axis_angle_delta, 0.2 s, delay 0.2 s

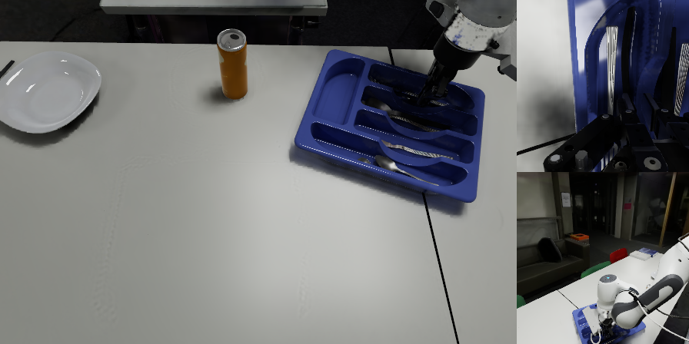R 466 460 37, 1 1 -100, 94 -34 1, 15. Camera 927 94 596, -45 1 -89, 0 100 1

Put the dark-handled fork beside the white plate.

position: -0.7 0.2 -0.5; rotation: -0.55 0.45 0.70 0.1; gripper: 1.5
